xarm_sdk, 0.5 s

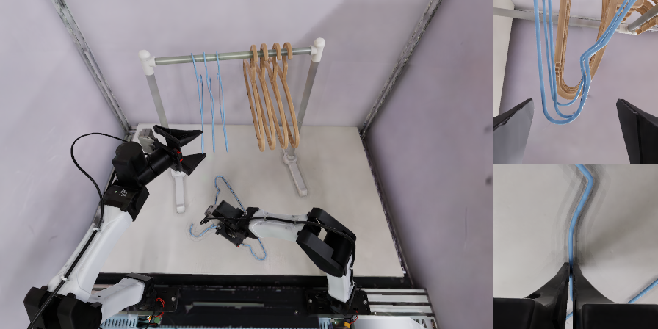R 205 36 17, 19 34 -92, 88 -47 1, 3. L 343 130 389, 79 -61 -9, 12 2 99, 83. Camera -116 -4 958, 57 0 -82, 1 -100 1
right.set_servo_cartesian([205.0, 35.7, 16.9, 179.3, -23.2, 62.4])
right.set_gripper_position(27)
left.set_servo_cartesian([343.4, 129.5, 389.2, 95.1, 5.1, 53.0])
left.set_gripper_position(814)

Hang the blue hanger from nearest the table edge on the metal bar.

right.set_servo_cartesian([197.2, 20.7, 75.3, 179.6, -21.5, 69.0])
right.set_gripper_position(0)
left.set_servo_cartesian([290.8, 163.8, 359.3, 98.8, -7.8, 42.0])
left.set_gripper_position(733)
